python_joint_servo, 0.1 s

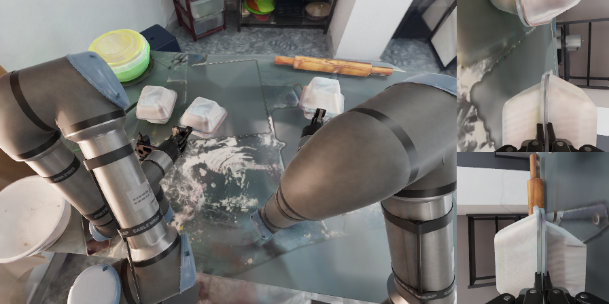R joints -49 -129 -132 58 42 107, 620 -184 137, 95 -16 -27, -27 3 -96, 5. L joints -57 -136 -151 81 50 -72, 519 251 95, 93 -17 -34, 33 -7 94, 6. Camera 65 -25 781, 49 15 -86, 19 -98 -6
right.servo_j([-0.851, -2.256, -2.306, 1.012, 0.736, 1.867])
right.gripper.move(0.005)
left.servo_j([-0.994, -2.382, -2.633, 1.409, 0.869, -1.250])
left.gripper.move(0.006)

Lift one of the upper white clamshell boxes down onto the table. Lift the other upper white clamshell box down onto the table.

right.servo_j([-0.837, -2.292, -2.298, 1.022, 0.760, 1.879])
right.gripper.move(0.000)
left.servo_j([-0.986, -2.427, -2.625, 1.420, 0.840, -1.224])
left.gripper.move(0.000)
